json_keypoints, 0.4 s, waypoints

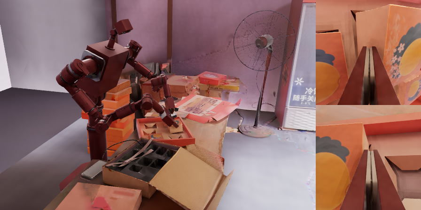R 515 -60 94, 54 41 -73, 50 -86 -12, 0. L 465 28 90, 35 -40 -85, 37 -78 51, 0. Camera 977 -1679 846, -32 88 -34, 94 34 0
{"right": {"points": [450.8, -109.2, 182.0, 510.3, -51.0, 95.0, 520.3, -68.1, 92.6]}, "left": {"points": [423.5, 76.1, 192.2, 468.6, 20.4, 95.4, 461.2, 35.9, 85.1]}}

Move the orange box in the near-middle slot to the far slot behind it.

{"right": {"points": [454.0, -106.3, 181.5, 513.5, -47.8, 94.7, 523.5, -64.9, 92.3]}, "left": {"points": [427.7, 78.5, 192.7, 472.8, 22.5, 96.1, 465.5, 37.9, 85.8]}}
